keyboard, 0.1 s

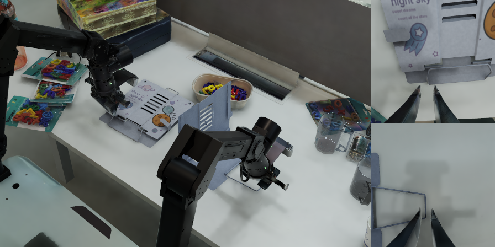R 211 1013 832, 32 90 30, 70 -1 -71, 16. L -215 1003 1086, 7 100 6, 74 -1 -68, 20. Camera 1054, 0 70 72, 100 -1 0

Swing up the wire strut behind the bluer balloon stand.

R> x1
